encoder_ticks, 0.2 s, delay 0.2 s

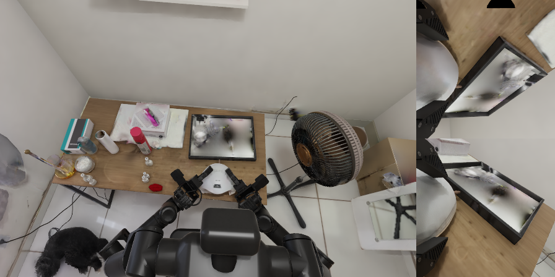R joints 10 -34 36 -132 -85 -10 -52, 401 -74 63, 73 30 -62, -35 -60 -71, 107. L joints 10 38 -31 -131 91 1 46, 409 69 62, 68 -39 -62, 28 -65 71, 108. Camera 32 58 1183, 46 1 -89, 5 -100 2
2159,1660,2459,550,1086,1936,1458,107,2157,2482,1696,563,3089,2055,2576,108

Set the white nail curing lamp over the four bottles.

2164,1670,2471,560,1084,1936,1483,102,2159,2472,1680,571,3089,2062,2555,103
